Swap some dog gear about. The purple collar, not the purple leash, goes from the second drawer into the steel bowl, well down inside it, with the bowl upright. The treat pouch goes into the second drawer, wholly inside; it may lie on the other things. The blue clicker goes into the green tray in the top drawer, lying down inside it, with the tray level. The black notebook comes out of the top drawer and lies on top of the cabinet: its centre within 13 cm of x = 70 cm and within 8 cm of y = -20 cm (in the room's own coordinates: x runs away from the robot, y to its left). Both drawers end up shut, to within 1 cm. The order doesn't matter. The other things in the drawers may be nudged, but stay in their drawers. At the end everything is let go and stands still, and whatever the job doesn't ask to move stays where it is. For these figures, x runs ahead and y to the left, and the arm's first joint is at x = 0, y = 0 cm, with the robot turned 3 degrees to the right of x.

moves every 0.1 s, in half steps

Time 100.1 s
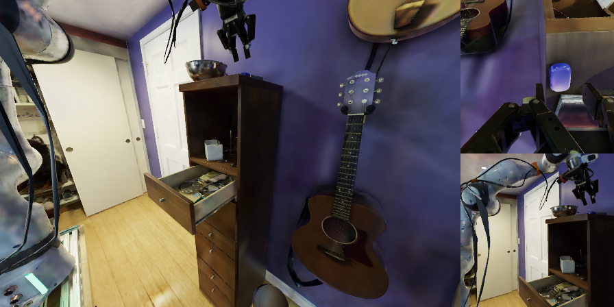C517 R508458393530590533426500567045e391458335

R497490501
R495496502
hold
R497504501
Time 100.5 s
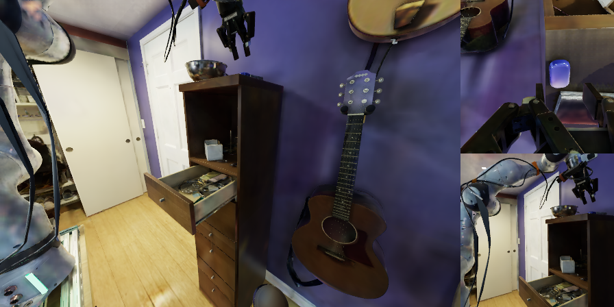C517 R508457393530589533426500567045e391458335

R497504501
hold
hold
hold
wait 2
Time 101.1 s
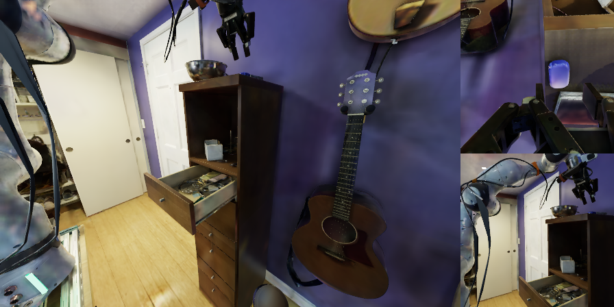C517 R508457393530589533426500568045e391458335

hold
hold
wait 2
R498496499
R506516508503496499500
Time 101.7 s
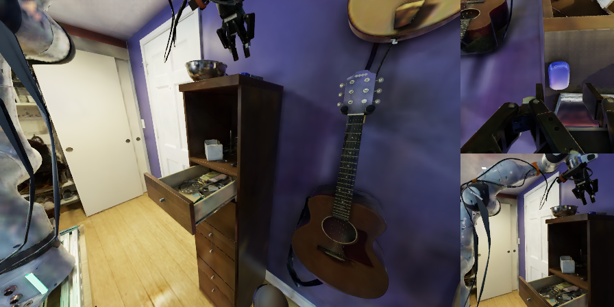C517 R508457393530589533426500568045e391458335

R511532517503492499500
R512538519500490500500
R512540521500488500500
R512534519503488499500
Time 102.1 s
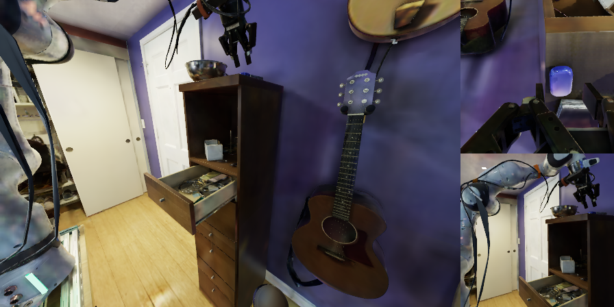C517 R510463395529590533425500566045e390458335

R510528519503490499500
R509524516503490499500
R505516517503490499500
R503512516504492499500
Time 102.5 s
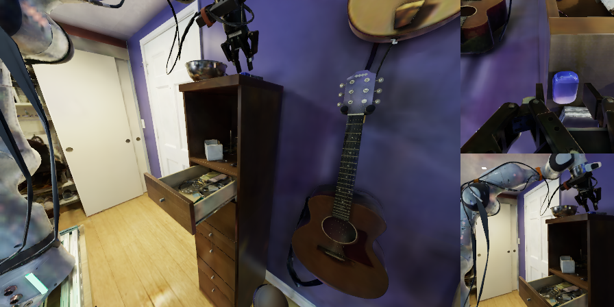C517 R511467396529590533424501565045e390458335

R503512516504492499500
R505514517504494499500
R503514516504494499500
R502508513504494499500
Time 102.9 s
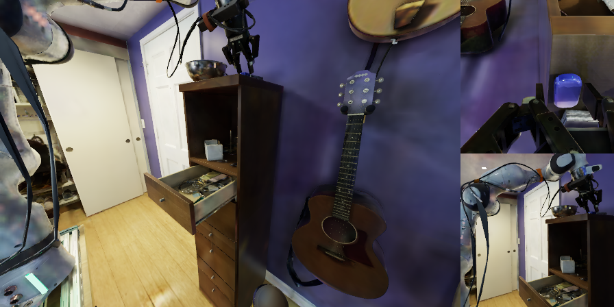C517 R512469397529590533424501565045e390458335

R498504512504494499500
R497498509504494499500
R497496509504494499500
R497496509504494499500
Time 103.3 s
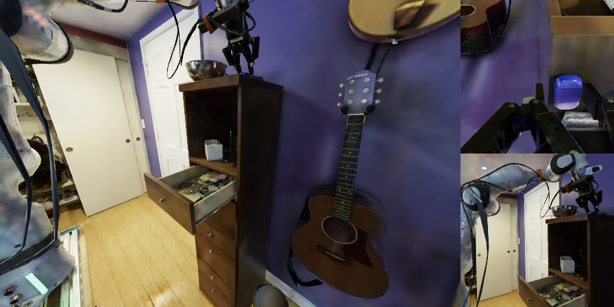C517 R512469398529590533424501565045e390458335

R497496509504494499500
R497498508504494501500
R498498506
hold
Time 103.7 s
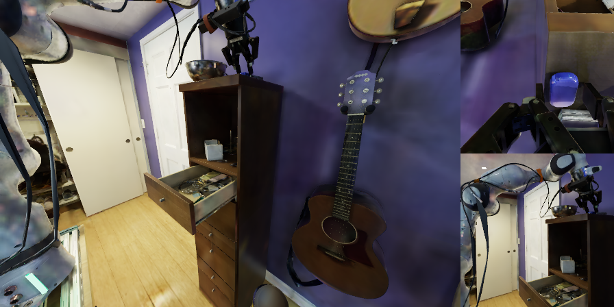C517 R512469399528589535422500563045e390458335

hold
hold
hold
hold
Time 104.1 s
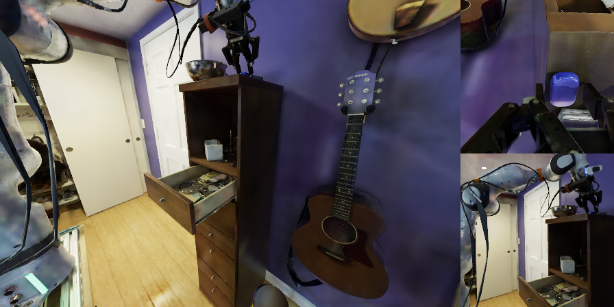C517 R512469399528589536422499562045e390458335

hold
R500502500500500500460
R502500501500500500460
R502500501500500500460
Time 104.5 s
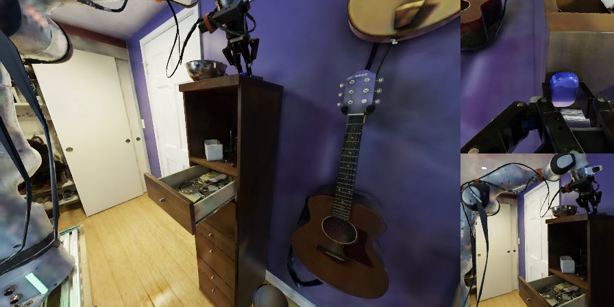C517 R512469399528589536422499562029e390458335

R502500501500500500468
R502500501500500500474
R502500501500500500474
R502500501500500500474
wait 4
R491476488
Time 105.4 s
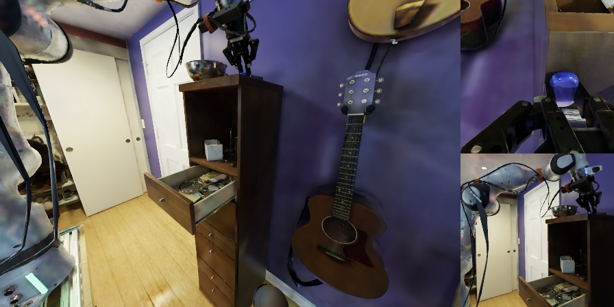C517 R512469399528589536422499562026e390458335

R482450479500502500490
R463446461501510498490
R447452447501516498490
R431466437501522498490
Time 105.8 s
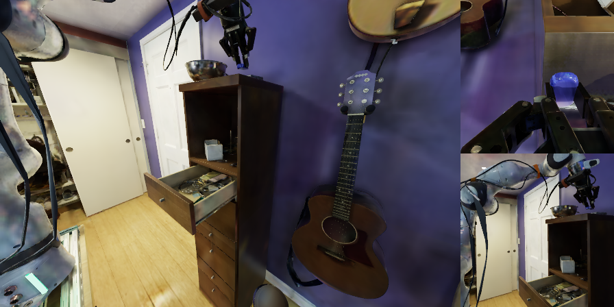C517 R508462395529588536423499564026e387457333

R419486424500526500490
R410502419499530497490
R406512419499532497490
R424516441499524496490
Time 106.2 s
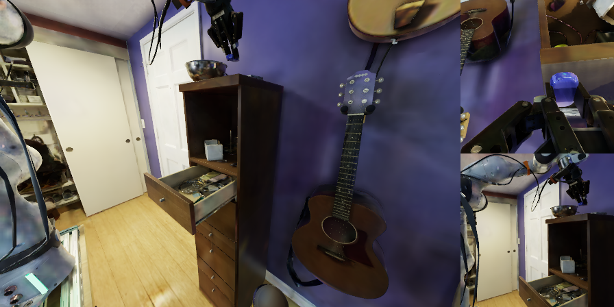C517 R498459385533588533432498573026e375453326

R426538452499528497490
R428560457499532497490
R429574460496536499490
R433590467496538499490
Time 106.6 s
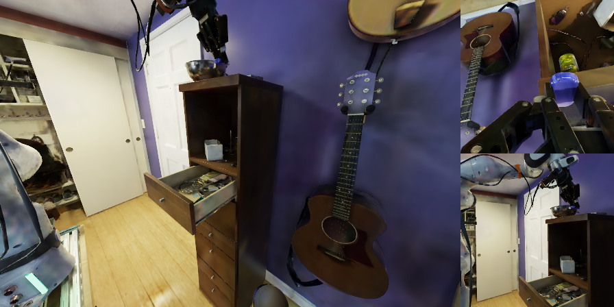C517 R490465380535589528442497582026e363451320

R439598474496538499490
R444604478494538498490
R458582481495528496490
R462580482495528496490
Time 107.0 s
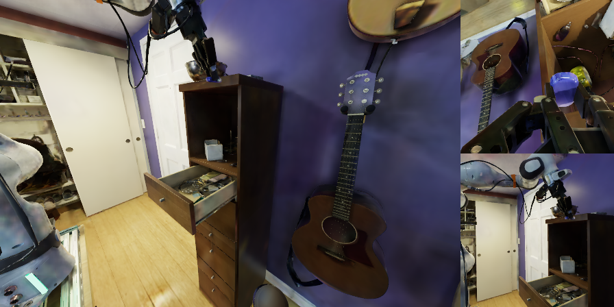C517 R484478379537590522455497589026e354451317

R462582482495530496490
R460592481495534496490
R466572483495526496490
R467576484495526496490
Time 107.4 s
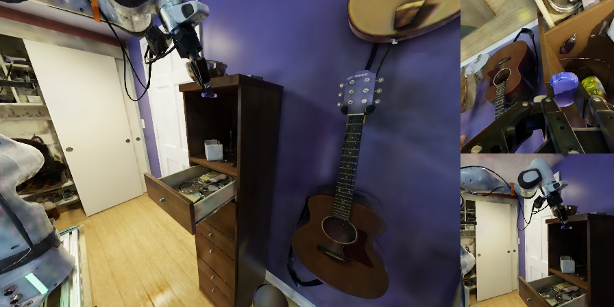C517 R480489378536592516467497594026e349452316

R468578482495528496490
R466590482495532496490
R472572484494526494490
R472574484494526494490
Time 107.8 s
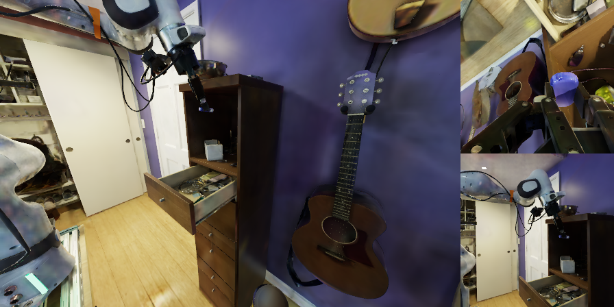C517 R477501378536593510479497598026e346452317

R474578482494526494490
R473588482493530495490
R479570482494524494490
R481572482494522494490
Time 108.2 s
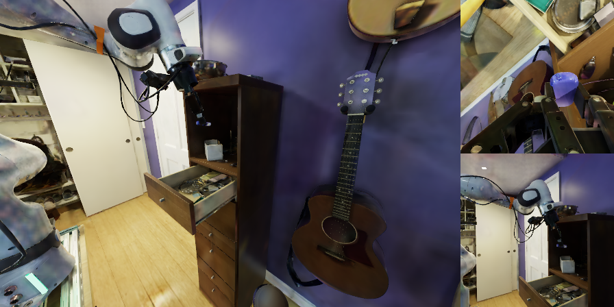C517 R474512378534594505491498600026e345452318

R483576483496524494490
R481588482495526496490
R484570486494520494490
R488574487494520494490
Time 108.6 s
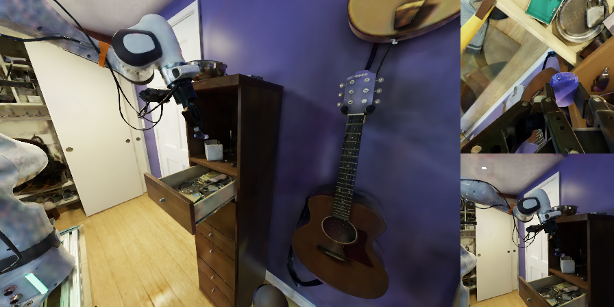C517 R472524377533594500502499600026e345452319

R493580489494522494490
R494592487493524495490
R497576490493518495490
R497578490493518495490
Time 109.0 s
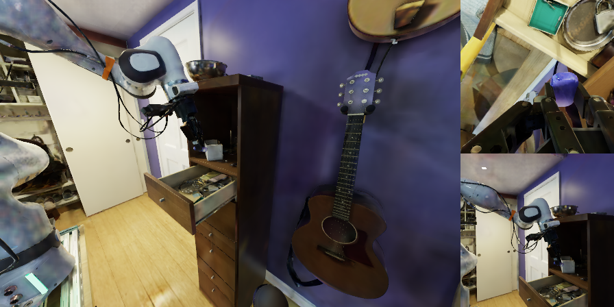C517 R471535376531595495512501599026e347452322

R499582491495520496490
R497592490495522496490
R498574493495518496490
R498578493493518495490
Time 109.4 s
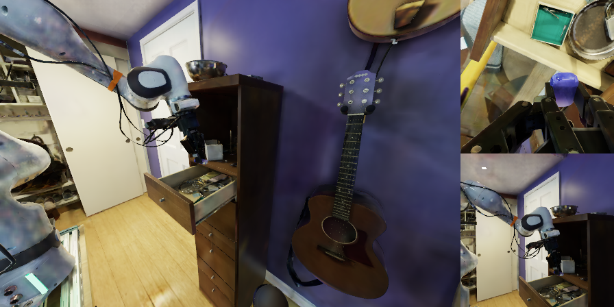C517 R470547375528595491522503597026e352451325

R498580493493518495490
R496586492493520495490
R496574494495516496490
R498566495495514496490
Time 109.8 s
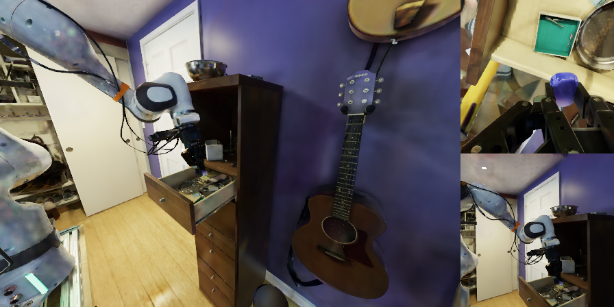C517 R470558375526596486532505595026e358451327

R498556495496512494490
R498550495496510494490
R497544497498508495490
R497538497498506495490
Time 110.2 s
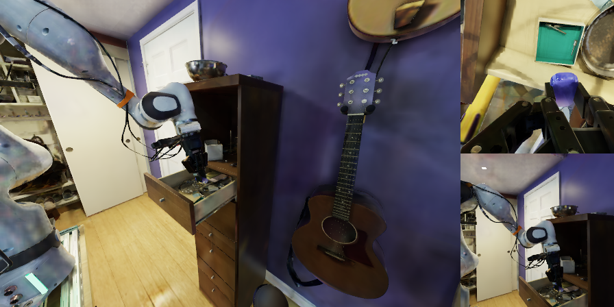C517 R470565375523596484537506593026e363451329

R497532497496506492490
R495528496496504492490
R494524498496504492490
R494524498498502495490
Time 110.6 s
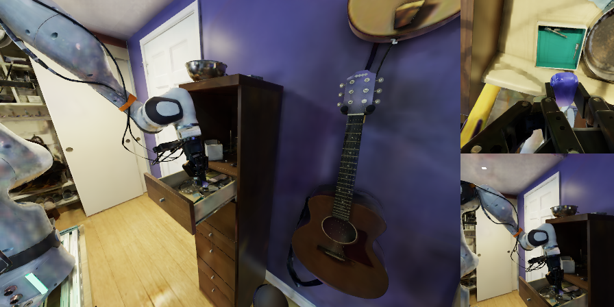C517 R470569374523596483540507591026e366452330

R495524496498502495490
R495518496498502493490
R497512497496500492490
R494508498496498492490
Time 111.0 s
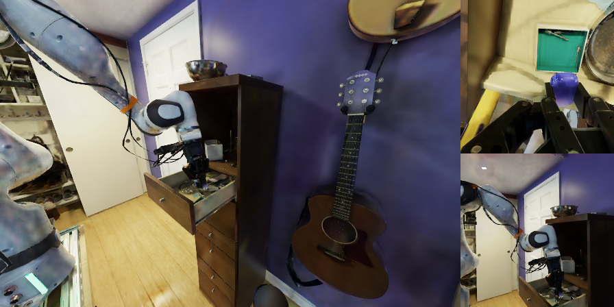C517 R470571374522596483542507591026e367452330

R494504498496498492490
R494502498498498493490
R494502498498498493490
R494502498498498493490
